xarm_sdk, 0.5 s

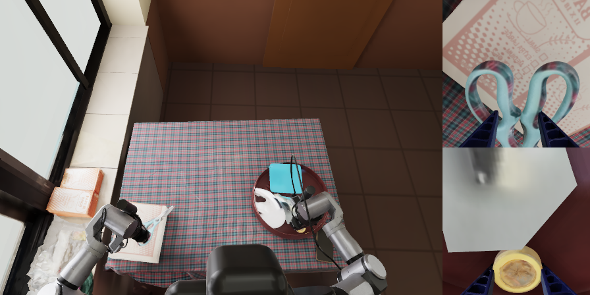R 321 -357 25, 0 0 -100, 29 -96 0, 44. L 309 324 116, 5 -6 -100, 74 67 0, 40. Camera 52 28 1324, 47 -3 -88, -4 -100 1
right.set_servo_cartesian([320.7, -357.0, 24.9, 179.9, 0.1, 17.1])
right.set_gripper_position(363)
left.set_servo_cartesian([308.7, 323.8, 116.2, -179.7, 4.3, 132.1])
left.set_gripper_position(332)

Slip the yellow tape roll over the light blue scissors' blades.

right.set_servo_cartesian([318.6, -355.6, 48.2, 179.9, 0.1, 17.2])
right.set_gripper_position(0)
left.set_servo_cartesian([308.6, 323.9, 116.1, -179.7, 4.3, 132.0])
left.set_gripper_position(0)
